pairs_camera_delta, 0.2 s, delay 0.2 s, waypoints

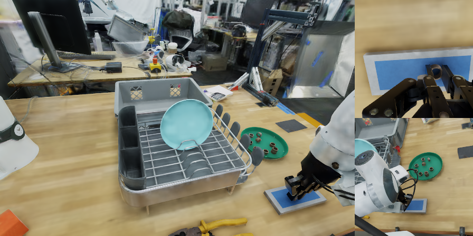R 338 221 491, -6 80 60, -98 7 -18, 19. Camera 480, 5 -81 -58

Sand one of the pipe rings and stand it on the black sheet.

position x=-40 y=+9 z=-6 rotation rx=-1.5 ry=+1.1 rz=-0.2 grip=-19
